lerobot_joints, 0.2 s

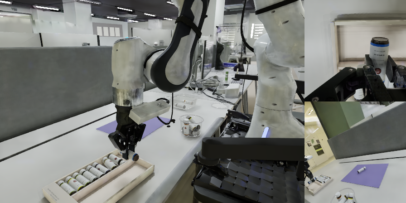R joints 29 19 12 -138 -13 159 59, 365 340 87, 2 0 -100, 14 99 1, 23. Camera 20 758 417, 50 -82 -28, -85 -52 0
{"j1.pos": 29.4, "j2.pos": 19.3, "j3.pos": 12.2, "j4.pos": -138.1, "j5.pos": -12.5, "j6.pos": 158.6, "j7.pos": 59.3, "grip.pos": 26}

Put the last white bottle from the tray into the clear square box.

{"j1.pos": 24.5, "j2.pos": 9.9, "j3.pos": 15.7, "j4.pos": -142.0, "j5.pos": -5.5, "j6.pos": 152.6, "j7.pos": 50.8, "grip.pos": 0}
